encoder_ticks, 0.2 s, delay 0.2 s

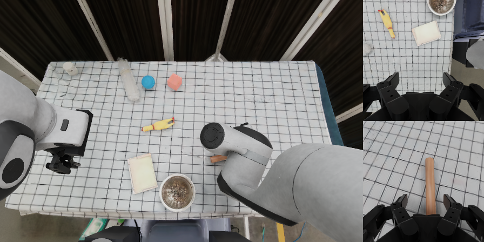R joints -9 6 17 -151 -62 146 93, 416 -248 68, 15 -46 -88, -96 -28 -1, 72. L joints 0 -41 -1 -153 1 112 45, 333 247 312, 1 2 -100, -100 1 -1, 85. Camera 218 -30 825, 37 2 -93, 5 -100 0
1949,2120,2237,330,1338,3707,3106,72,2043,1579,2037,310,2056,3324,2554,85

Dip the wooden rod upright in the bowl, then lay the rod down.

1954,1990,2249,281,1465,3673,2976,72,2043,1579,2037,310,2056,3324,2554,85
